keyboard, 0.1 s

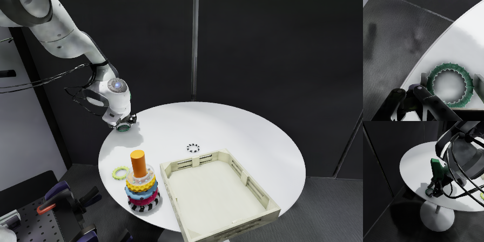R -310 523 858, -20 84 50, 93 1 36, 64. Camera 536, 0 49 87, 100 0 0

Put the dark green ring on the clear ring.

> d1 s1 x22
